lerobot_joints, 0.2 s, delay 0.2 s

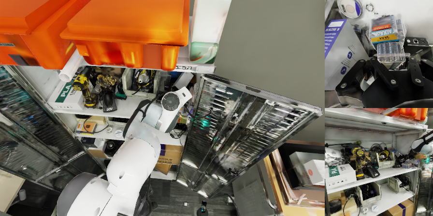R joints -39 22 25 -100 0 162 -17, 770 -215 398, 65 -3 -76, 4 100 0, 55. Camera 153 -236 1122, 61 10 -79, 17 -99 0
{"j1.pos": -38.8, "j2.pos": 22.4, "j3.pos": 24.8, "j4.pos": -100.4, "j5.pos": 0.1, "j6.pos": 161.8, "j7.pos": -17.2, "grip.pos": 63}

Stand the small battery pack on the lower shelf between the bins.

{"j1.pos": -40.0, "j2.pos": 19.1, "j3.pos": 25.8, "j4.pos": -100.8, "j5.pos": 1.8, "j6.pos": 158.8, "j7.pos": -18.0, "grip.pos": 17}
